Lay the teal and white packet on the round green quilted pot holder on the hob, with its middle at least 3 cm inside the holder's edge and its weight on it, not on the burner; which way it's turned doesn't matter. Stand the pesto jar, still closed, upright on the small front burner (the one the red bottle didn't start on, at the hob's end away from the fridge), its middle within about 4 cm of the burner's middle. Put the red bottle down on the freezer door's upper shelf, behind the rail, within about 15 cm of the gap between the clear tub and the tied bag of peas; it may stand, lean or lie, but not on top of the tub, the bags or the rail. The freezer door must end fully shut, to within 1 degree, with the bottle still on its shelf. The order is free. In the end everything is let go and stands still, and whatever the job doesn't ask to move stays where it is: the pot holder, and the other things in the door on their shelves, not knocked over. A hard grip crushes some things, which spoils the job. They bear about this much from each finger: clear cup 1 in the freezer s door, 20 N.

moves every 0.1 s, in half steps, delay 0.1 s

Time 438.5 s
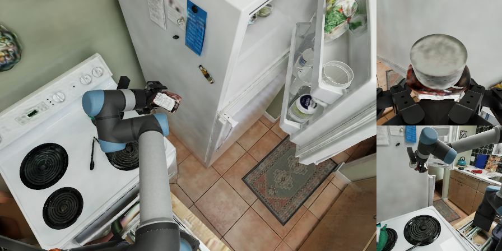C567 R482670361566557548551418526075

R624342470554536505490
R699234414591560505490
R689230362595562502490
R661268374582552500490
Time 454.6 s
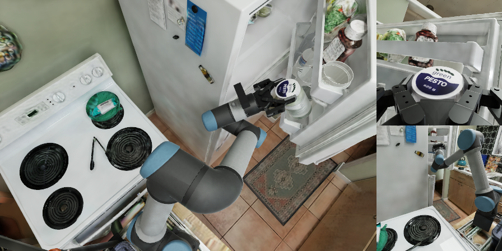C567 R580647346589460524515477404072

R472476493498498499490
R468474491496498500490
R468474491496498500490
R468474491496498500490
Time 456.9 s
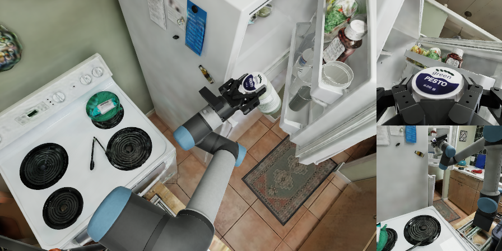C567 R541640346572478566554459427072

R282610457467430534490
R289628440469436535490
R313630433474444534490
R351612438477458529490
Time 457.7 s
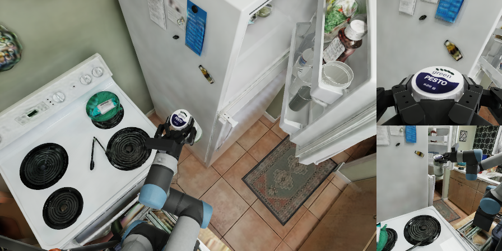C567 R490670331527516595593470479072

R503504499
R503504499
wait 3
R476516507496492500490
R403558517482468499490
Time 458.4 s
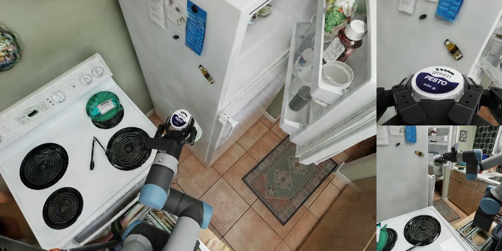C567 R489671331527516595593469479072

R304612515467434498490
R215656486454402497490
R296608476469430499490
R280610435469422499490
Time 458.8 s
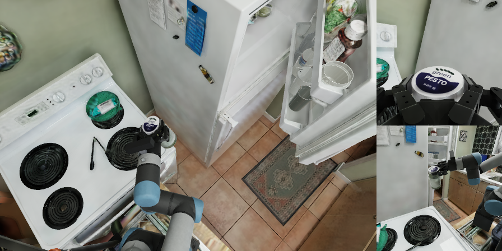C567 R449693330481538590590470532071

R259618387468412500490
R290602397472422501490
R329580380476432505490
R357566375479440504490
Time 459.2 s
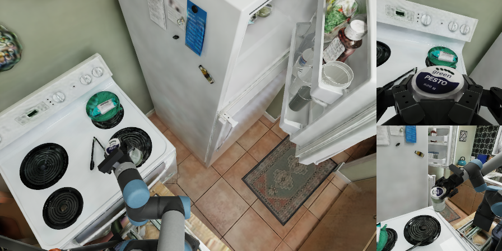C567 R416709314446551567568478570072

R362562369479440504490
R441526437490472501490
R486506483497492501490
hold
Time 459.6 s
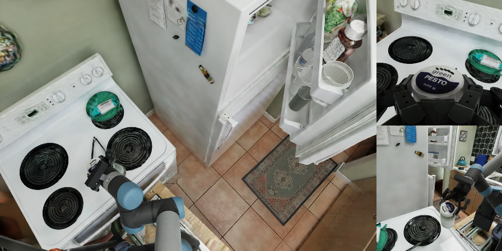C567 R399717298430555546547487587072

hold
hold
hold
R489498499501498503490
R464492498501490507490
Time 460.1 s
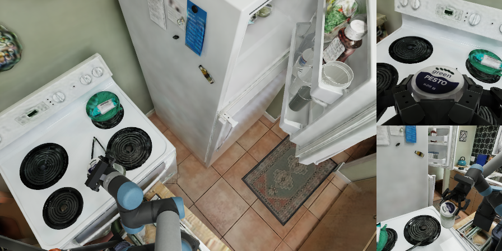C567 R398717297430554546547487587072

R428488494501480514490
R391486485502468522490
R363492470499458527490
R350504449497452530490
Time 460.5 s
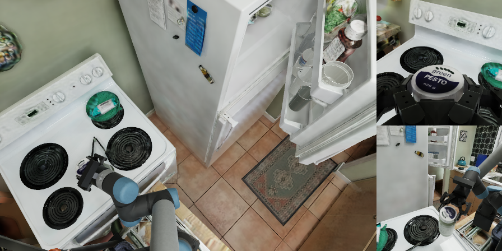C567 R381715295417545533532491594072

R347522426495448529490
R353540402495446529490
R370554384494444527490
R393562375492448523490
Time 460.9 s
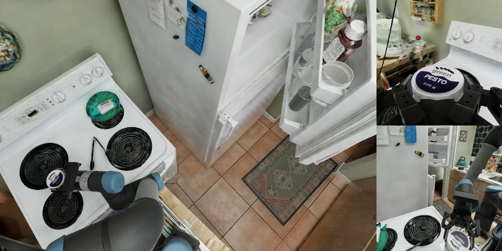C567 R357720281405530505504497600072

R420564380492456518490
R446554399493466512490
R471538433495478509490
R489516471498490503490
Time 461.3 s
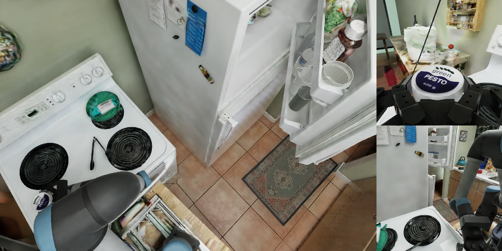C567 R343731259405519476476500597072

R497506494
hold
hold
hold
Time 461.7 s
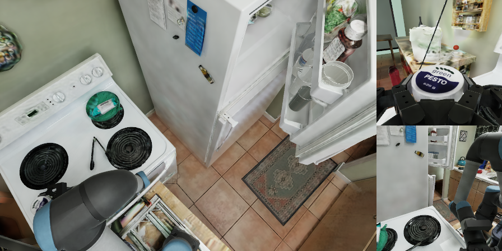C567 R342732259405518475475500597072

R498510499
R500522500
R500524500
R500520500
R499508502
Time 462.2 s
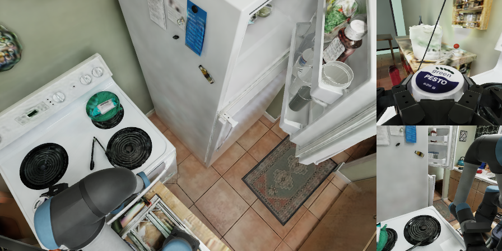C567 R342735258405518475475500597072

R499504502
R499500502500500500514
R499500502500500500514
R500500500500500500514
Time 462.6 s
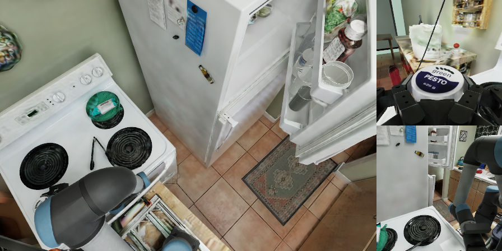C567 R342736259405518475475500597077

R500500500500500500508
hold
hold
hold
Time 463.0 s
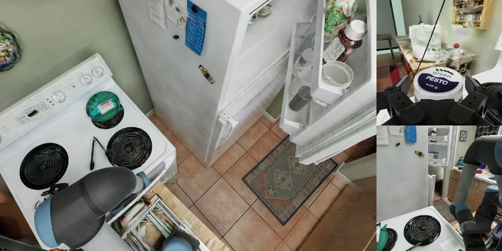C567 R342735259405518475475500597085

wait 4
R506490501
R511480504
R516472504
R516470504
R511478504
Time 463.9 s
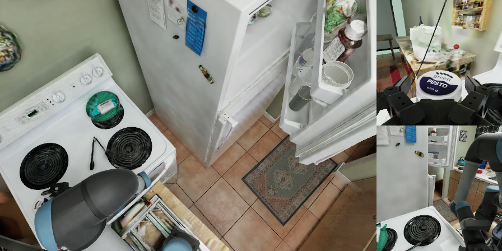C567 R344732259405518475475500597085

R511478504
R513476505
R518470505
R517470507
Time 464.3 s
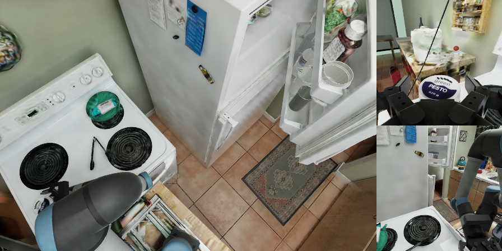C567 R346727259405518475475500597085

R513478505
R507488504
R503496502
hold
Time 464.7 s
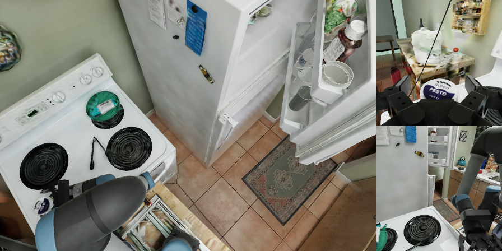C567 R348725260405518475475500597085

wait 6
R502496505502500501500
R507482520510502508500
R518462542520502513500
R531440563532504520500
R547422581544506524500
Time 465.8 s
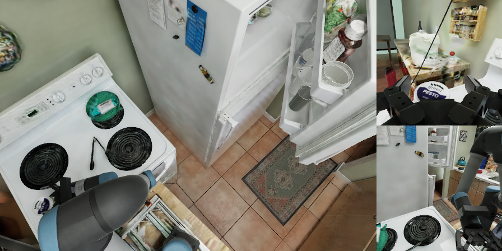C567 R351719266403514478476488596085

R562410594557508529500
R580402599569508529500
R598400600580508529500
R617402595590510523500
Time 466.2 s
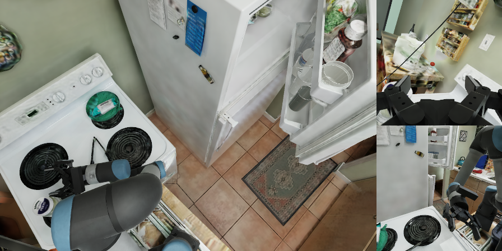C567 R365701284401503486487447584085

R632412587600510517500
R645424576610512508500
R656446569616512498500
R665470562618512485500
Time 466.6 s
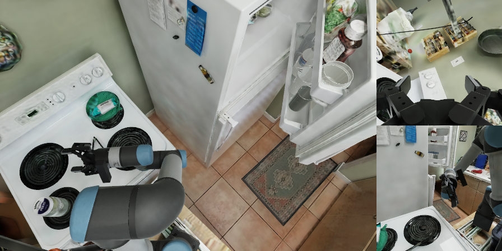C567 R391687298400502495496405532085

R674492558620512473500
R683514554619512459500
R696536554614512442500
R711552553606512428500
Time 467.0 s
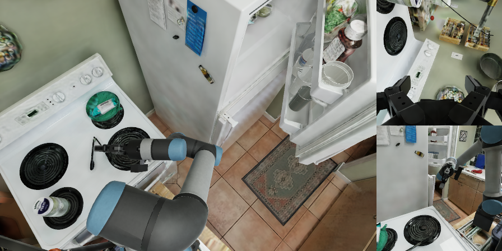C567 R424689308404524512473413459085

R730562552597514416500
R750564545584514407500
R773560532571514397500
R791550515553516392500
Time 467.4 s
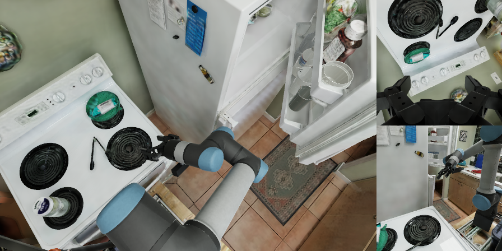C567 R463699316426555539437466430085

R803534490538518391500
R807516462522520391500
R803496432507520392500
R788476406496524400500
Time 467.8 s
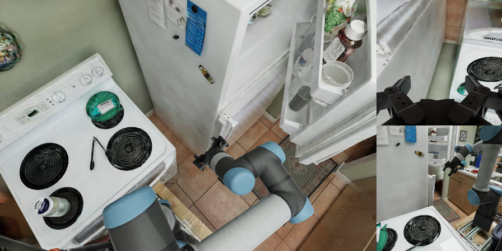C567 R525705311488579560431537438085

R764460383487526408500
R736446368481526419500
R703438361475526429500
R667434364474526440500
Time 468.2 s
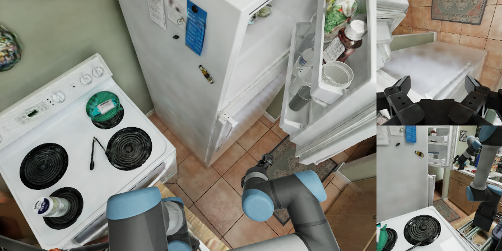C567 R566698291536578551447562442085

R632436374474524451500
R599444392477518462500
R568456419483514472500
R539472451491508483500
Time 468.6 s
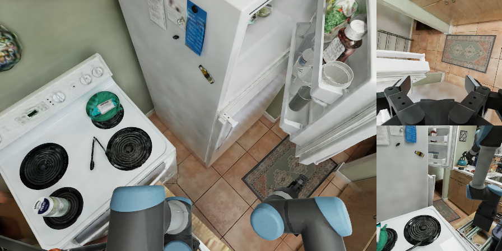C567 R590687267566569531459567438085

R518484480495504493500
R507494495
R502496501
hold
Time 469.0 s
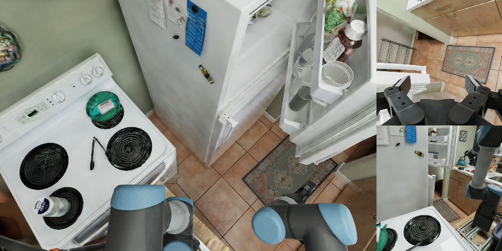C567 R592685264568567528460567437085

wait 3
R510496506503500499500
R533486514506498501500
R564472529510494503500
R595462543514492508500
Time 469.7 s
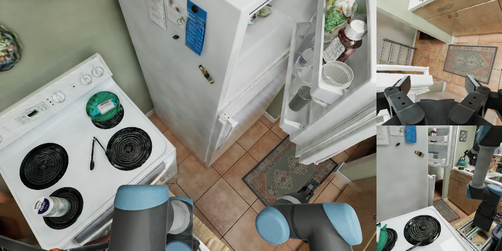C567 R598682267568567531460568439085

R619460557516490509500
R634466568519490511500
R639476575519488511500
R636490580521488512500
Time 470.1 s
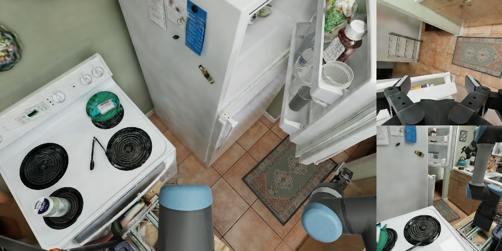C567 R621675278561566543460573444085

R626504582520488513500
R610516577518490512500
R588524567515492510500
R565524552511492509500
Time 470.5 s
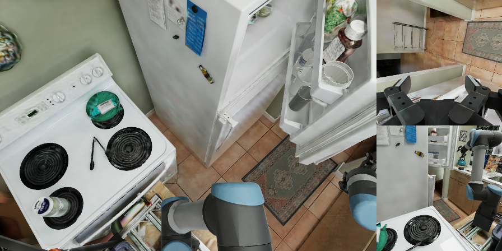C567 R643677292554565554458576450085

R538518535508494507500
R516510516
R503506506
hold
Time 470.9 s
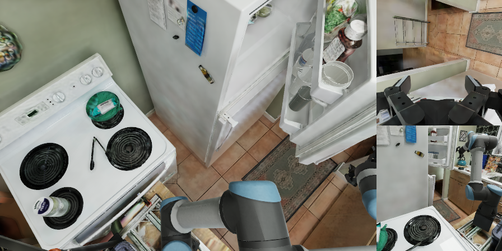C567 R647679296550564558458577452085

hold
hold
hold
R491500509500498500460
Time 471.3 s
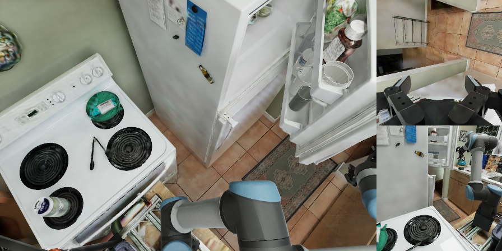C567 R647679296550564558457576452085

R482500515500496500460
R474500522500494500460
R472498521500492500460
R472496521500492500460
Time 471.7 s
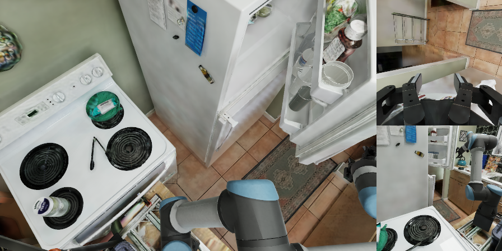C567 R644680299548565559459576450042

R472496521498492499460
R472496521498492499473
R474496518501494498489
R473494512501494498500
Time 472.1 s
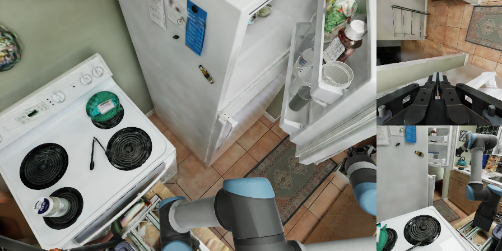C567 R640680303545565561461576448002

R467494509
R466494508500494500500
R463496509
R465496510500494500499
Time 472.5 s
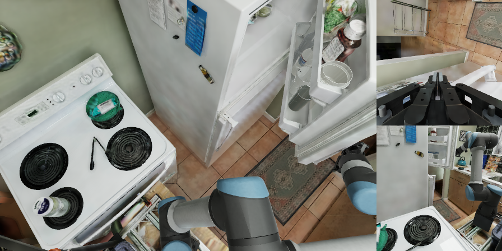C567 R634680305543565563463576447002

R464496507498494499499
R476494505
R475494504
R473496508
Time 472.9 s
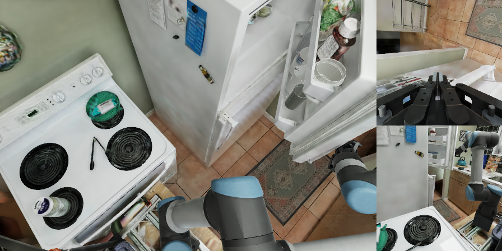C567 R630680306542565564464576446002

R466496508
R465496510
R466494508
R466496508
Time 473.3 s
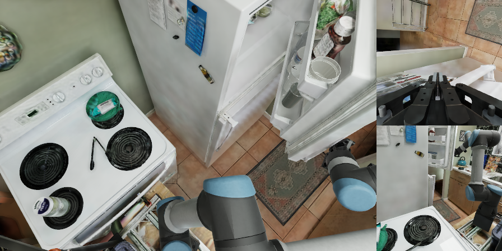C567 R624680308542565564464576446002

R466496508
R474496506
R474496506
R473496508
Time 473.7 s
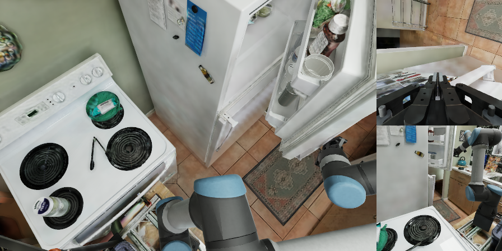C567 R619680309542565564464576446002

R466496511
R466496511
R465496510
R465496510
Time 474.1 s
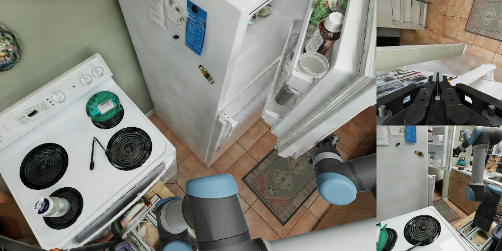C567 R614680311542565564464576446002

R466496511
R476498507
R476498507
R473496508
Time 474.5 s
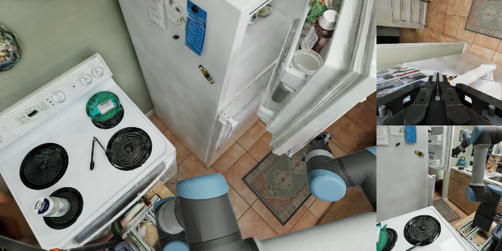C567 R609680313542565564464576446002

R466496511
R468496512
R468498512
R468498512
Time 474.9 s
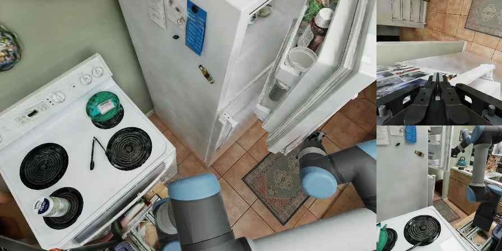C567 R604679315542565564464576446002

R465498513
R475496509
R475496509
R475496509
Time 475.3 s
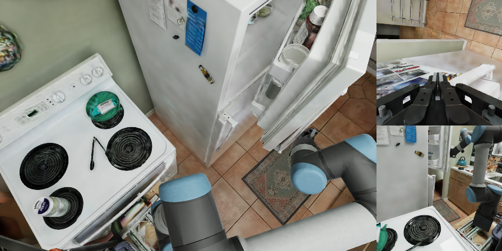C567 R599679317542565564464576446002

R467498514
R467498514
R467498514
R468496512
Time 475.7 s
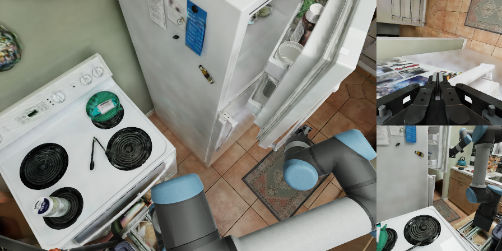C567 R594679320542565564464576446002

R467496514
R476498510
R476498510
R475498511
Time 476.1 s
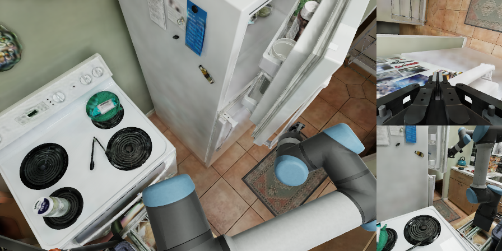C567 R589679322542565563464576446002

R469498515
R469498515
R469498515
R469496515
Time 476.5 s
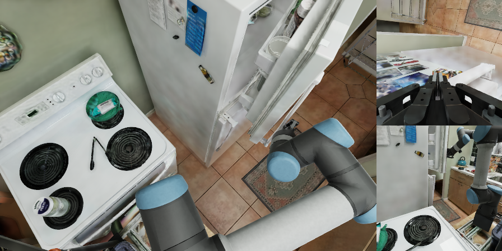C567 R584679325542565563464576446002

R469498515
R476498510
R476498510
R475498511
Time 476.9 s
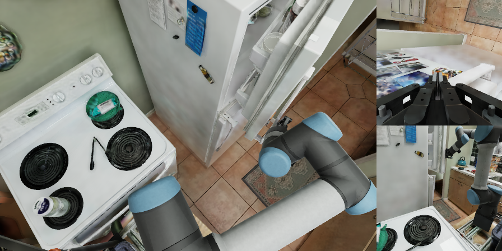C567 R580679327542565563464576446002

R470498517
R470498517
R470496517
R471498516
